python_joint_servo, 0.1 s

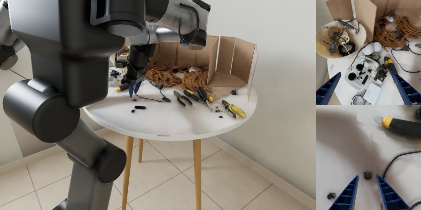R joints -73 -29 82 -97 110 -64 73, 280 53 38, -5 24 -97, 97 22 0, 37. L joints 23 28 28 -142 -121 -65 -76, 332 312 193, 77 -23 -59, -26 -97 3, 101. Camera -418 -636 525, 69 54 -49, 62 -79 0
right.servo_j([-1.274, -0.513, 1.434, -1.689, 1.926, -1.113, 1.279])
right.gripper.move(0.037)
left.servo_j([0.398, 0.493, 0.493, -2.472, -2.105, -1.139, -1.329])
left.gripper.move(0.101)

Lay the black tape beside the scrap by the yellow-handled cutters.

right.servo_j([-1.265, -0.512, 1.437, -1.675, 1.929, -1.106, 1.266])
